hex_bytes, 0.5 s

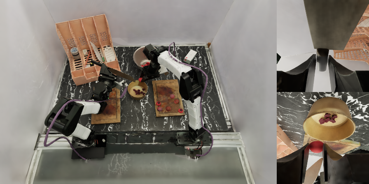R 25 848 563, -21 98 1, 32 8 -95, 26. L -204 743 574, 13 -4 99, -31 95 8, 22. Camera 971, -1 88 48, 100 1 0

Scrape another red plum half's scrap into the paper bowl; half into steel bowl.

93E5756A5B24928627BC87F9806800800800800FFF
